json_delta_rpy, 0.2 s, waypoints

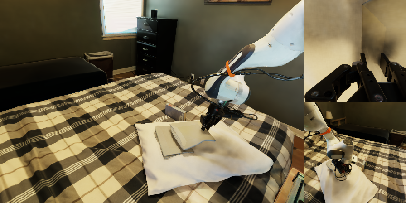R 497 -127 184, 8 20 -98, 33 92 22, 28. Camera 189 552 744, 65 -56 -51, -63 -77 6

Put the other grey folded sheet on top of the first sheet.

{"arm": {"position": {"x": 17.8, "y": 35.9, "z": 13.0}, "rotation": {"roll": -0.2, "pitch": 0.7, "yaw": -1.4}, "grip": 0.01}}
